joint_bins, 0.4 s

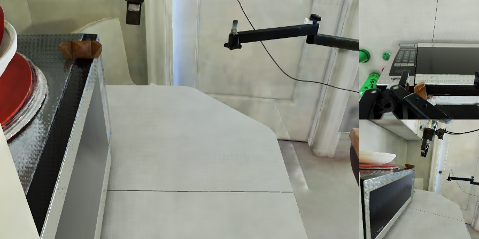R joints -1 6 -9 -104 3 119 -18, 624 -100 389, 14 1 -99, -11 99 -1, 84. Camera 518 503 620, 4 -81 -59, -100 -5 0

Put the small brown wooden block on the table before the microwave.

122 154 129 160 135 127 116 254
